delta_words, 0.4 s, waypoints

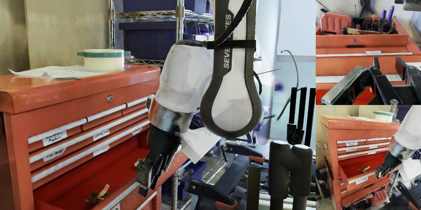R -23 333 612, -27 95 14, -46 0 -89, 30. Camera 418, 0 22 97, 100 0 0

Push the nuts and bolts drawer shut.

R left 68 down 5 away 36 tipaway 3 ccw 1 tipleft 7 close 1
